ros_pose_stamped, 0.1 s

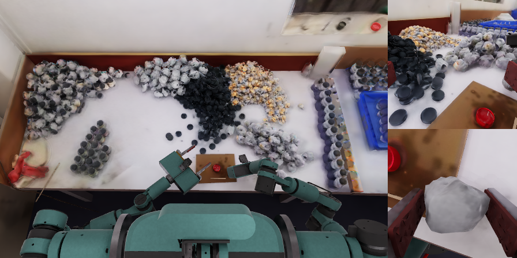R 307 -158 51, 20 20 -96, 27 -95 -14, 43. L 339 5 131, 64 -76 -11, -76 -65 0, 86. Camera 9 14 1166, 40 2 -92, 1 -100 -1
right_pose: {position: {x: 0.3066, y: -0.1581, z: 0.0514}, orientation: {x: -0.981, y: -0.128, z: -0.115, w: 0.087}}
right_gripper: {position: 0.0435}
left_pose: {position: {x: 0.3390, y: 0.0053, z: 0.1314}, orientation: {x: 0.677, y: -0.312, z: 0.605, w: 0.282}}
left_gripper: {position: 0.0860}

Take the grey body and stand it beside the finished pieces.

right_pose: {position: {x: 0.3470, y: -0.1050, z: 0.0783}, orientation: {x: -0.965, y: -0.217, z: -0.107, w: 0.102}}
right_gripper: {position: 0.0000}
left_pose: {position: {x: 0.3387, y: 0.0053, z: 0.1288}, orientation: {x: 0.677, y: -0.312, z: 0.604, w: 0.281}}
